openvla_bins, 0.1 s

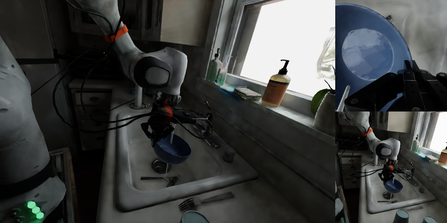R -53 125 550, -24 90 36, -91 -8 -41, 5. Camera 441, 11 -90 -42

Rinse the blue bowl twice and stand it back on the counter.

128 131 135 131 131 121 0
